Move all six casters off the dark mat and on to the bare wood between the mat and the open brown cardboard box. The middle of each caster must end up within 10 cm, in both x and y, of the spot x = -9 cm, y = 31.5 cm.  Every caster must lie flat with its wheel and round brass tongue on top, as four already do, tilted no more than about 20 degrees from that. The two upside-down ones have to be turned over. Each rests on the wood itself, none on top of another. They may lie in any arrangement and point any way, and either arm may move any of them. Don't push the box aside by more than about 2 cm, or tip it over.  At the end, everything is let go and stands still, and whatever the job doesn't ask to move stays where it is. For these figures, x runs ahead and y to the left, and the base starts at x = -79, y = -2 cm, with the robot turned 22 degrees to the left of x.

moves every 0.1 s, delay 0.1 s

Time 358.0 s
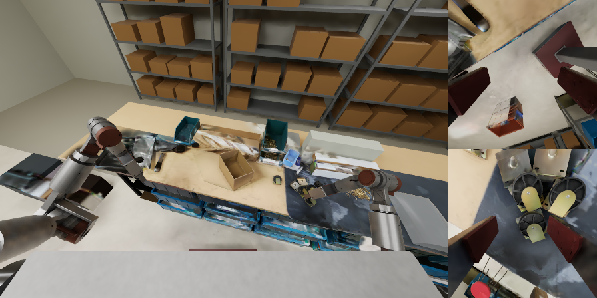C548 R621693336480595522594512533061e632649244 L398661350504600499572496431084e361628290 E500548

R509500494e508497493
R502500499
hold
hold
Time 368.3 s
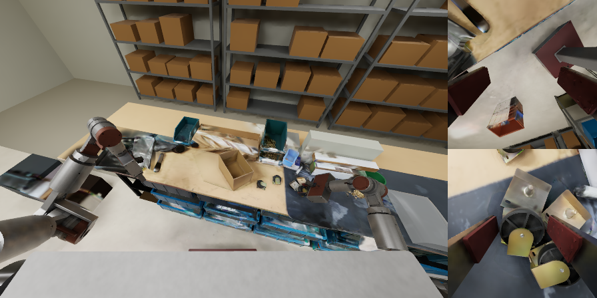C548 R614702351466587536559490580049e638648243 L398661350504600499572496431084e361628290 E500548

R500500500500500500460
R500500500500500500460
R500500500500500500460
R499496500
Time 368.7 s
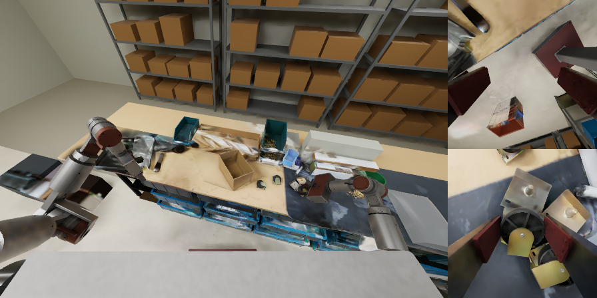C548 R614702351466587536559490580049e638647243 L398661350504600499572496431084e361628290 E500548

R497493500
R495489500
R495486500
R492484502497505499490
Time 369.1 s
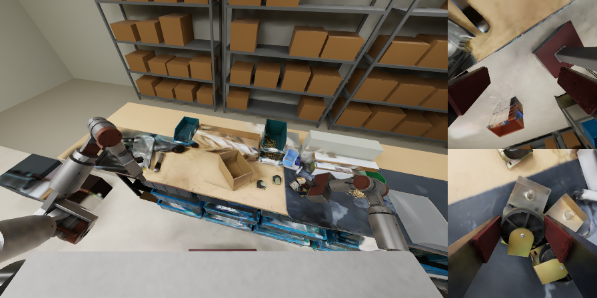C548 R612699351466587536559491580049e638648245 L398661350504600499572496431084e361628290 E500548

R490482503495511498490
R483476509494514497490
R476470515494516497490
R472469519494516497490
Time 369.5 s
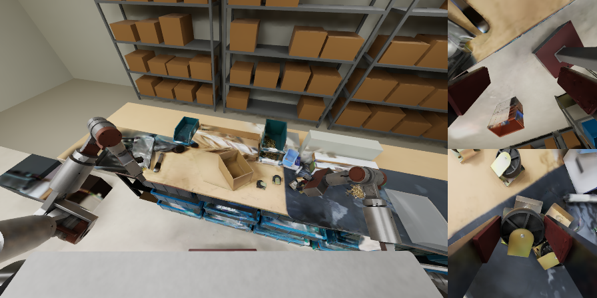C548 R606689354477591533575495566049e632648253 L398661350504600499572496431084e361628290 E500548

R470471520494517497490
R481483512498509498490
R494494505
hold
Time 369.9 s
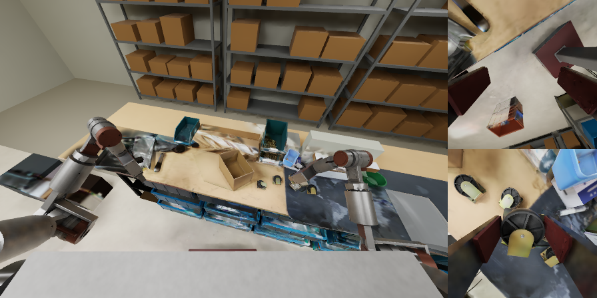C548 R597680360484593533584495555049e624648265 L398661349504600499573496431084e361628290 E500548

hold
hold
R494504506499502501490e494500505
R477514520497506501490e479499518
R456523534496510501490e463496531
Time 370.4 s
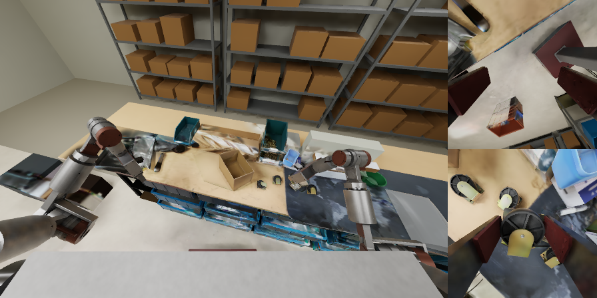C548 R595684363486594531587497550049e619647269 L398661350504600499572496431084e361628290 E500548

R442525540496511499490e453492537
R438520539498510497490e450488538
R445513533500507496490e456486532
R466506521500503496490e472489521
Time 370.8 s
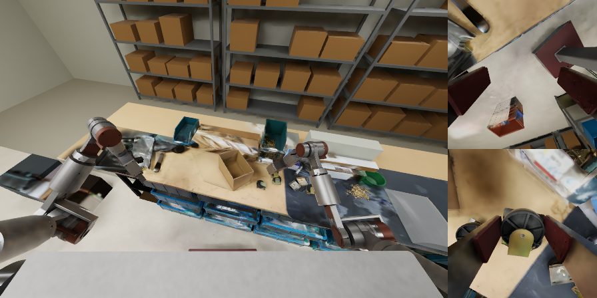C548 R570693379493595529593496537049e603644281 L398661349504600499573496431084e361628290 E500548

R484501508e488495509
R496500502
hold
hold
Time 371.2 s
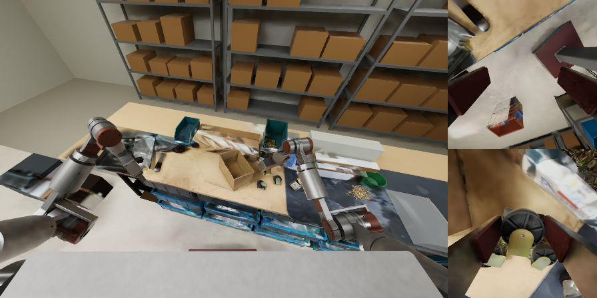C548 R567693381495596529593494537049e598642284 L398661350504600499572496431084e361628290 E500548

hold
R501505500502502501490
R502510500504504502490
R501514499502503501490
R500514500
R500512500
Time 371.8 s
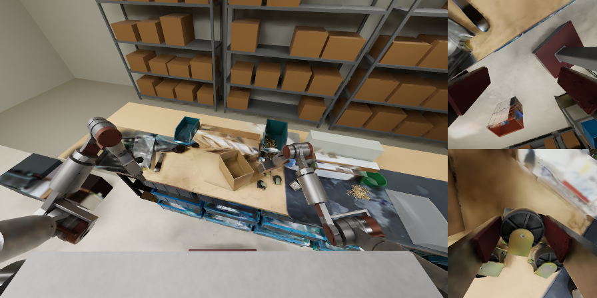C548 R567698381495594532594494532049e598644281 L398661350504600499572496431084e361628290 E500548

R500512499
R500510500
R500507500
R500504500500500500514
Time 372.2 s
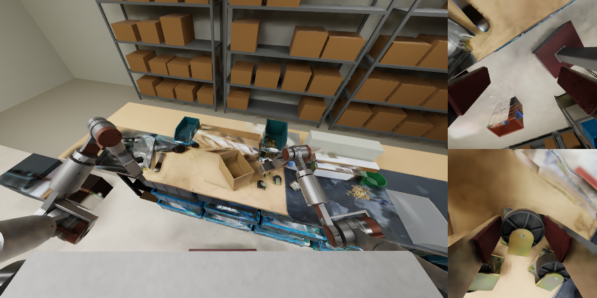C548 R568702381495594532595494532049e598644281 L398661350504600499572496431084e361628290 E500548

R500501500500500500511
R500500500500500500506
hold
hold
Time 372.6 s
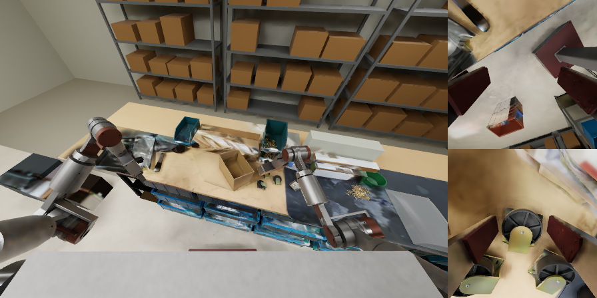C548 R568703381495594532595494532061e598645281 L398661350504600499572496431084e361628290 E500548

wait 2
R500497499
R500493499
R500490498
R500488498
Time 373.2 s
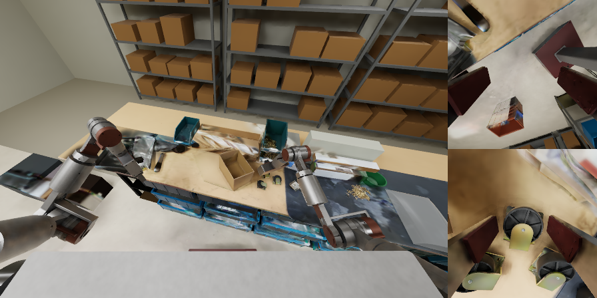C548 R567701380495595532594494532060e598644281 L398661350504600499572496431084e361628290 E500548

R502486496498505500500
R503484494495511501500
R509475485494514502507
R517467476493516502507
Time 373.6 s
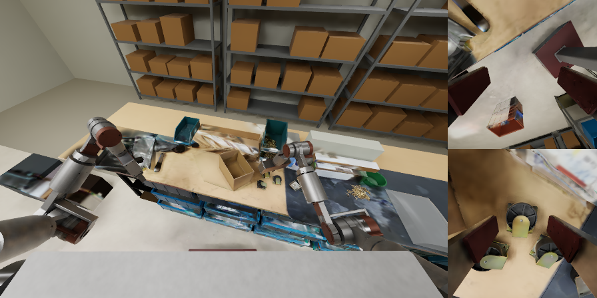C548 R569693377497596526598497519064e597643282 L398661350504600499572496431084e361628290 E500548

R521468471493517501500
R521470469494517501500
R512484482496510501500
R504496496
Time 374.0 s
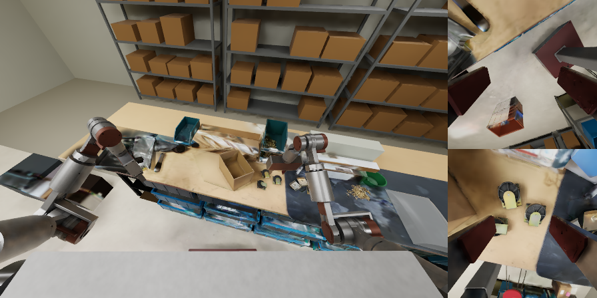C548 R577681366500598519600500497067e598643282 L398661350504600499572496431084e361628290 E500548

hold
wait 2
R531513492499502501500e518506488
R602537471496506501500e557515462
R657544450496510499500e584515440
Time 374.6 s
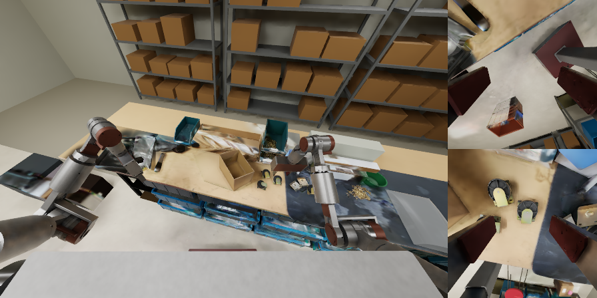C548 R595688361500599516600501494067e606645277 L398661349504600499573496431084e361628290 E500548

R599522467498507498500e552506461
R560507478499504499500e530500477
R533503487e517500486
R513501495
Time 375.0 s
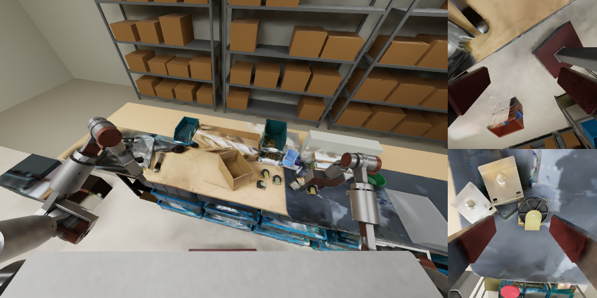C548 R630695349503599513599499487067e624648264 L398661349505600499572496431084e362628290 E500548

hold
hold
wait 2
R500506502
R501512503499501500500
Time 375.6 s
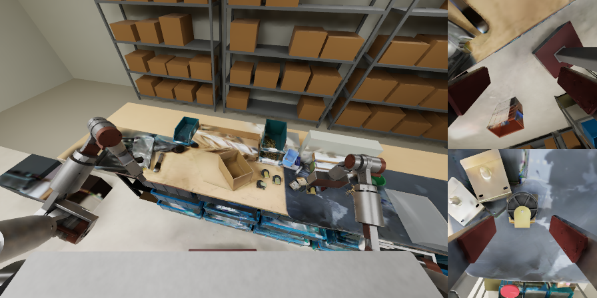C548 R630695350503599514599499487067e625648263 L398661349505600499572496431084e362628290 E500548

R501513503
R500509502
R500509501
R500513502
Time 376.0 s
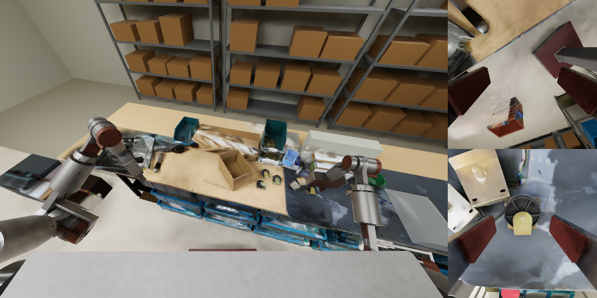C548 R630700351503599514599499486067e625648263 L398661349505600499572496431084e362628290 E500548

R500513502
R500512501
R500509503
R500506506
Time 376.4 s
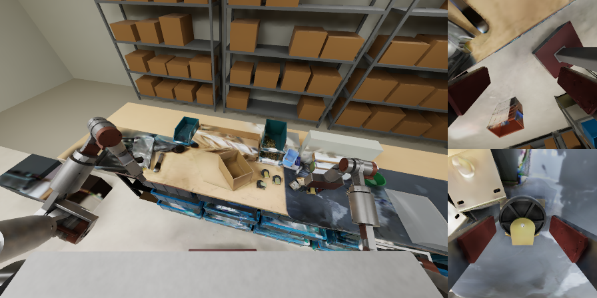C548 R630705351503599513599499486067e624648263 L398661349505600499572496431084e362628290 E500548

R501503507
R501500507
R501500504499500501460
R500500502499500501460
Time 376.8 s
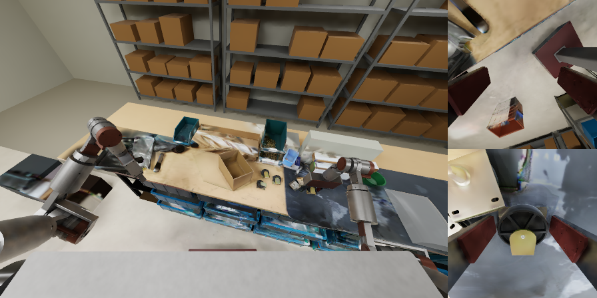C548 R630706354502599513599499486051e624648265 L398661349505600499572496431084e362628290 E500548

R500500501500500500460
R500500500500500500460
R500500500500500500460
R500496497
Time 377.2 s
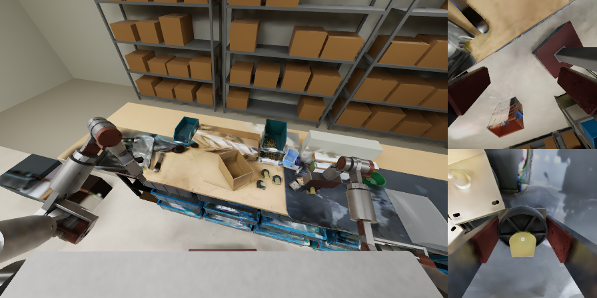C548 R630706354502599512599500486050e624648265 L398661349505600499572496431084e362628290 E500548

R500493494
R500489491
R500486489
R498484487500502500490
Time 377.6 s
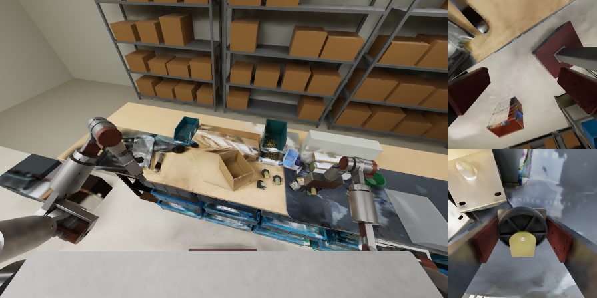C548 R630702351502599512599500486050e624648263 L398661349505600499572496431084e362628290 E500548

R496482486500505500490
R484476493500503500490
R472471501
R467471503
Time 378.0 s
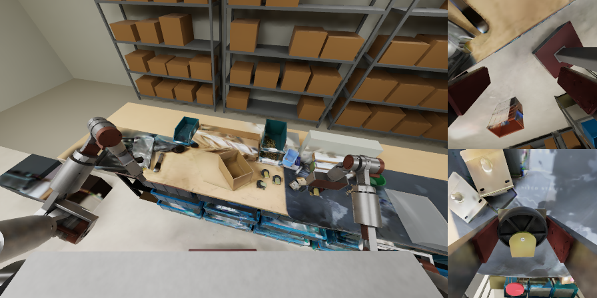C548 R624692347502599512598500482050e622648264 L398661349505600499572496431084e362628290 E500548

R465472504
R479484503
R494495502
hold
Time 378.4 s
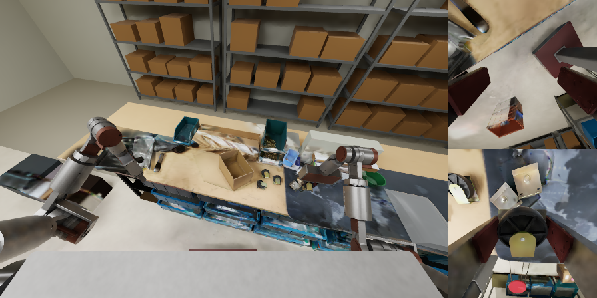C548 R614684349502599513598500483050e617648268 L398661349505600499573496431084e362628290 E500548

hold
hold
R480509504501501499490e487503499
R433527511e458508498
R396534513503499500490e437508497
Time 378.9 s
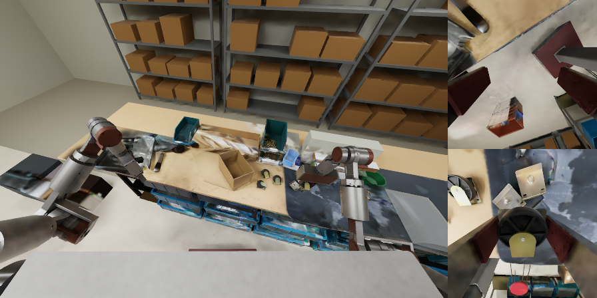C548 R603689350504599513598499480050e611649268 L399661350505600499572496431084e362628290 E500548

R408523509505498500490e446505495
R458508503e476502497
R491501500
hold
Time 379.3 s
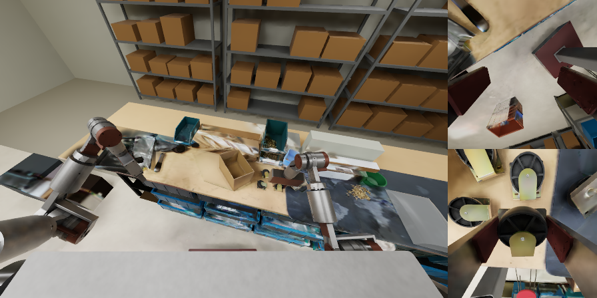C548 R579695353503598518598500482050e596651266 L398661349505600499572496431084e362628290 E500548

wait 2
R500506500501500499490
R500512500502500499490
R500514500
R500514500
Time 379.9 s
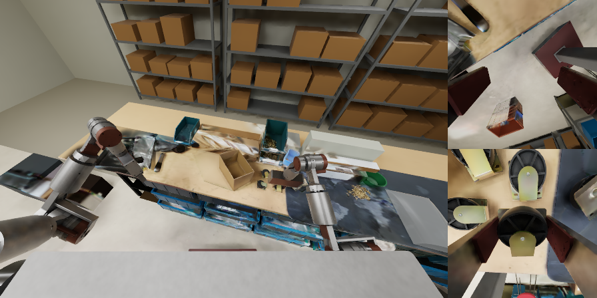C548 R579699353504598520598499482050e596651265 L398661350505600499572496431084e362628290 E500548

R500513500
R500511499
R500509499
R500508500
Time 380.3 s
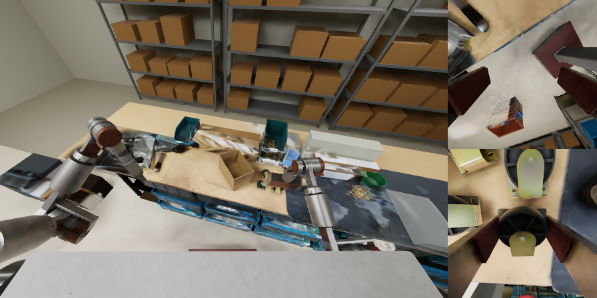C548 R579703353504598520598499482050e596652263 L398661349505600499572496431084e362628290 E500548

R500504500500500500514
R500501500500500500511
R500500500500500500506
hold
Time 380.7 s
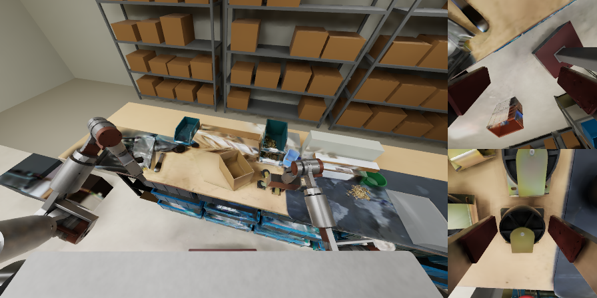C548 R579705353504598520598499482062e596652263 L398661349505600499572496431084e362628290 E500548

hold
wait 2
R500497500
R500494499
R500490499
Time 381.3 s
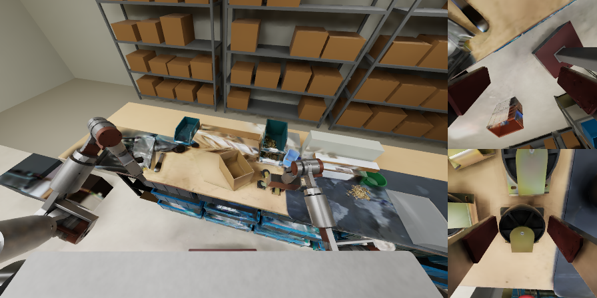C548 R579704353504598519598499482061e597652263 L398661349505600499572496431084e362628290 E500548

R500488499
R502486500498494499500
R503484500495489498500
R509475505494486498500
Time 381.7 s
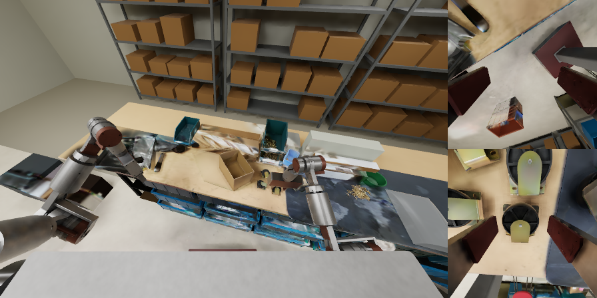C548 R580698352504599516599497490061e598650268 L398661350505600499572496431084e362628290 E500548

R515467509493484498500
R519466512493484498500
R520468513493483498500
R512481509496491499500
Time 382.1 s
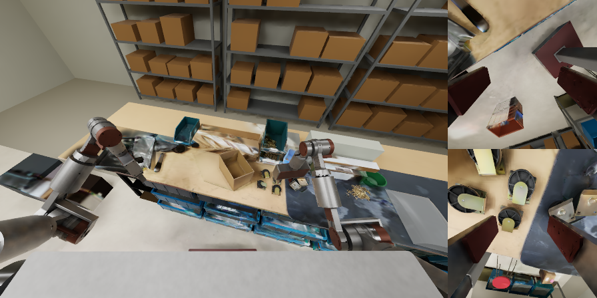C548 R587684357504600506598495517061e604645280 L398661350505600499572496431084e362628290 E500548

R504495504
R499500500
hold
hold
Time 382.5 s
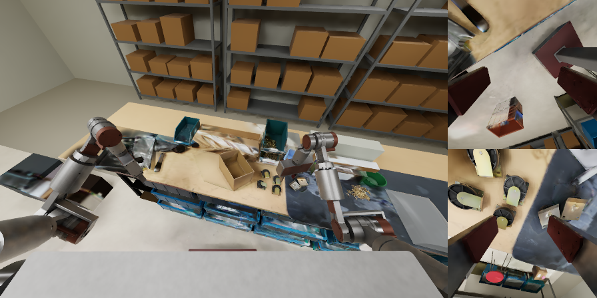C548 R588683358505600505598494518061e608642284 L398661350505600499572496431084e362628290 E500548

hold
R503502503501500500500e506500500
R512506511503499500500e521497502
R524511520504498500500e538493504
R535515523504499501500e551487505
R544518522504502502500e559483503
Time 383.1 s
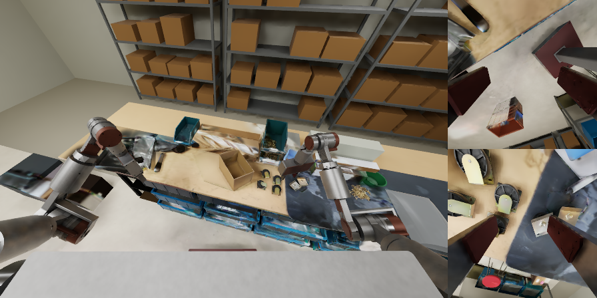C548 R596687364503599510598495520061e620639284 L398661350505600499572496431084e362628290 E500548

R551518518503505503500e560480499
R552514513502506503500e554479497
R546510509501507503500e542482496
R530506504501505502500e525489496
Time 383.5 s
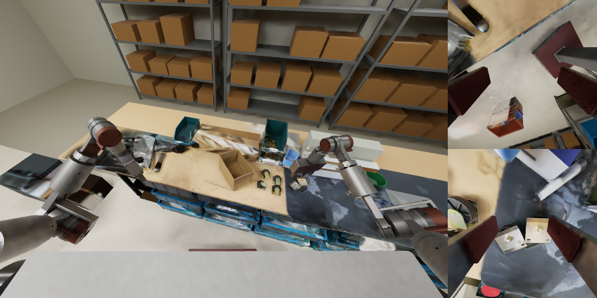C548 R616694370499599513599499511061e640633284 L398661350505600499572496431084e362628290 E500548

R512501502e510495498
R503500500
hold
hold
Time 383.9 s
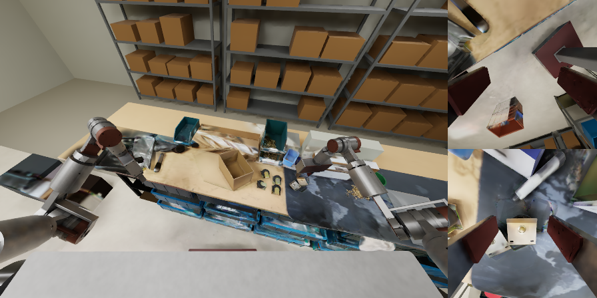C548 R620695371499599514600500509061e644630283 L398661350505600499572496431084e362628290 E500548

hold
R499505502
R499511504
R499513504
R499508503
R499508502
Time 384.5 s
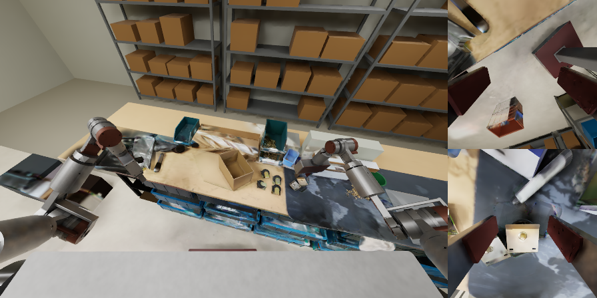C548 R619699372499599514600500509061e643631284 L398661350505600499572496431084e362628290 E500548

R500512501
R500513501
R500512501
R500509496493499499500
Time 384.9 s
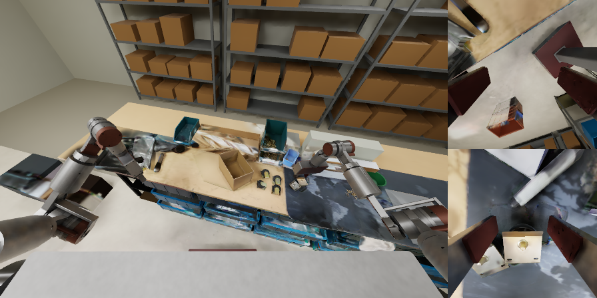C548 R619703373499599514600500509061e641631286 L398661350505600499572496431084e362628290 E500548

R501507491485499499500
R500502491484500499500
R500501489485500498500
R499499494491500499460
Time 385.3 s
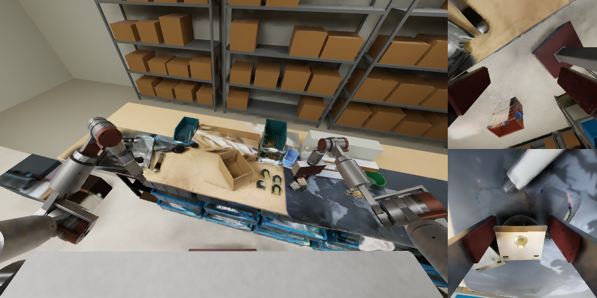C548 R620706368501600491600500510061e636628293 L398661350505600499572496431084e362628290 E500548

R499499500498500500460
R500500500500500500460
R500500499500500500460
R500499500500500500460
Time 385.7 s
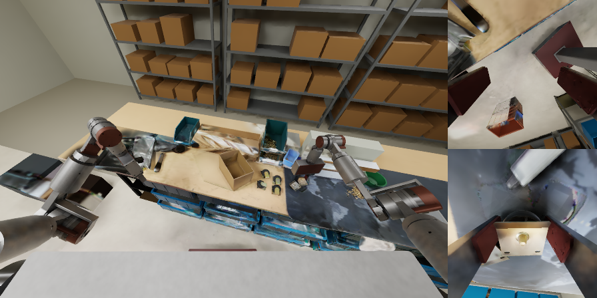C548 R619706368501599489600500510051e634626296 L398661350505600499572496431084e362628290 E500548

R501496500
R501493499
R502489498
R503486498
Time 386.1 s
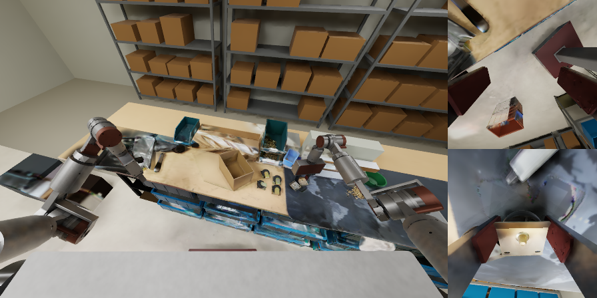C548 R620704367501599489600500510051e635627295 L398661350505600499572496431084e362628290 E500548

R501484498506501498490
R500482497512502497490
R497486496515503496490
R496490497517504496490
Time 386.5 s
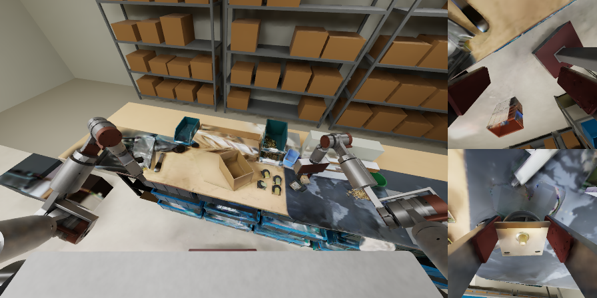C548 R620696367505600504600495506051e641629287 L398661350505600499572496431084e362628290 E500548

R494492497518503496490
R493491497518503496490
R493492496518503496490
R494492497518503497490
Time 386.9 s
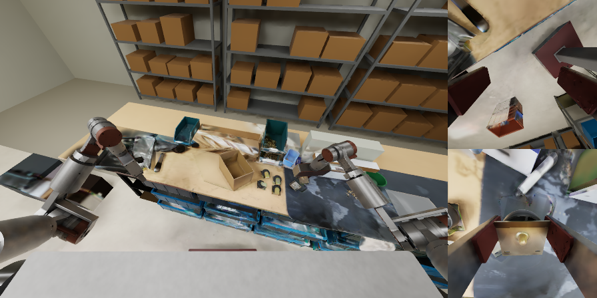C548 R616692366512594531599488498051e646635273 L398661350505600499572496431084e362628290 E500548

R493492496517503497490
R493492496517503497490
R492492497519503498490
R492492496518503498490
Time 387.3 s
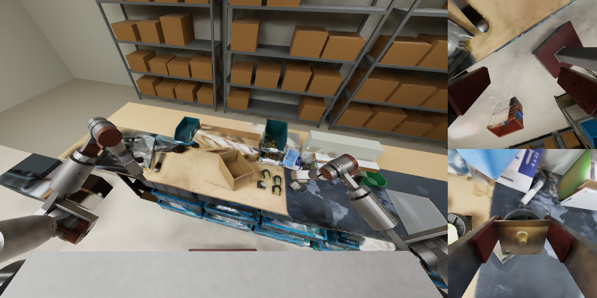C548 R613688366517582555598487489051e648639260 L398661350505600499572496431084e362628290 E500548

R492492496518502498490
R492492496519502498490
R491492495518502498490
R491492496518502498490
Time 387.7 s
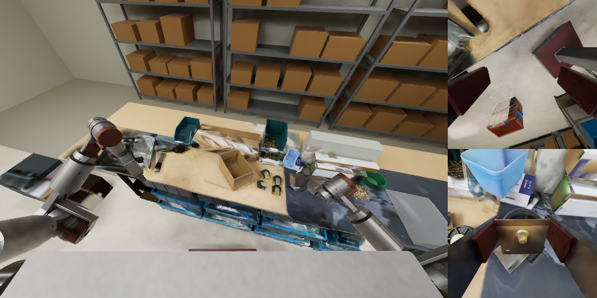C548 R611684365522563575597488481051e648643247 L398661350505600499572496431084e362628290 E500548

R490492496519501499490
R490492495518501499490
R490492495518501499490e480511469
R490491496519501499490e478511471
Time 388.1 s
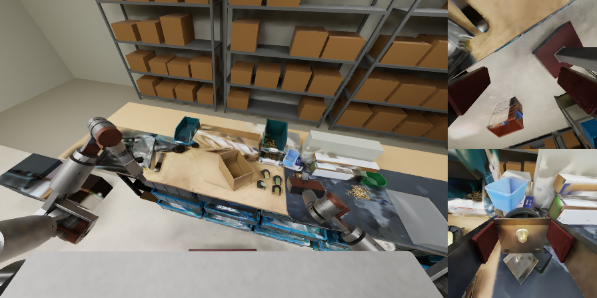C548 R606679364524538589597494476051e642647235 L398661349505600499572496431084e362628290 E500548

R489493495518500499490
R488492495518500498490
R494495497510500499490
R497499499
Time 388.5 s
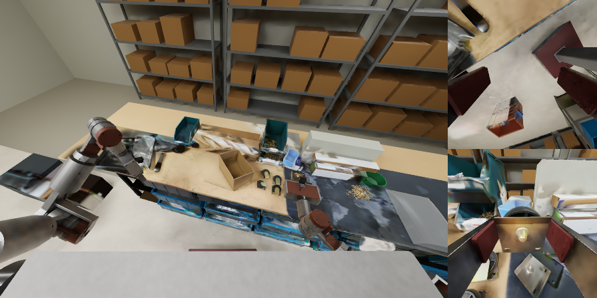C548 R602677362525517595597498475051e635651228 L398661350505600499572496431084e362628290 E500548

hold
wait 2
R491506496e493503500
R465520486500501500490e474509500
R433528474e453515501
